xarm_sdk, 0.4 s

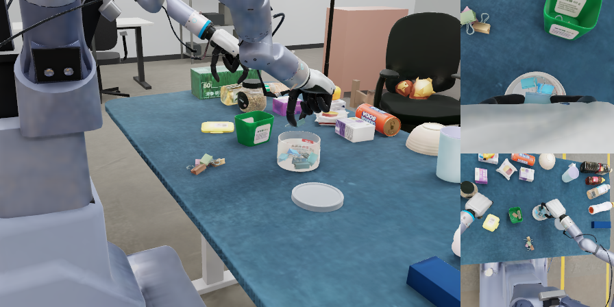R 484 -44 102, -21 41 -89, 84 54 5, 30, tips -18 96 116, -36 122 140, -32 79 89, -45 82 71, -59 81 57. L 448 288 130, -19 -20 -96, 83 -55 -5, 52, tips -3 90 126, 14 134 146, 18 81 91, 33 83 75, 50 82 65. Camera -15 -868 413, 35 86 -38, 93 -38 0
right.set_servo_cartesian([484.0, -44.2, 101.6, 176.5, -26.9, 124.4])
right.set_gripper_position(259)
right.move_thumb(-18.5, 96.0, 116.0)
right.move_index(-36.2, 122.2, 140.5)
right.move_middle(-32.4, 79.4, 89.4)
right.move_ring(-45.0, 81.7, 71.1)
right.move_little(-59.5, 81.1, 56.9)
left.set_servo_cartesian([447.7, 288.0, 130.0, -177.0, 15.5, 57.2])
left.set_gripper_position(446)
left.move_thumb(-2.5, 89.7, 126.1)
left.move_index(13.5, 134.1, 145.9)
left.move_middle(17.7, 80.8, 90.8)
left.move_ring(32.7, 82.9, 75.1)
left.move_little(49.6, 81.6, 65.0)

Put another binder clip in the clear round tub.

right.set_servo_cartesian([496.9, -45.1, 87.4, 176.5, -25.8, 125.9])
right.set_gripper_position(134)
right.move_thumb(-18.6, 95.9, 116.3)
left.set_servo_cartesian([447.6, 288.0, 130.0, -176.9, 15.4, 57.2])
left.set_gripper_position(486)
left.move_thumb(-2.5, 89.9, 125.9)
left.move_index(13.5, 133.3, 145.8)
